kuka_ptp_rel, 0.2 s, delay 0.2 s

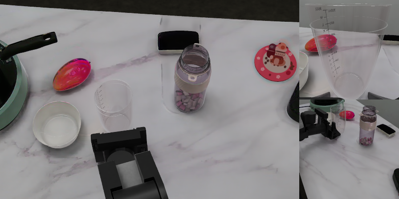R joints -1 115 23 79 8 2, 408 -27 9, 96 -15 -22, -15 -99 0, 73. Camera -59 40 1066, 45 -14 -88, -30 -95 0

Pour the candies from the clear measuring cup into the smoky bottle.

PTP_REL {A1 0.54, A2 -7.58, A3 -1.76, A4 -8.98, A5 0.61, A6 0.58}
GRIP(74.0)
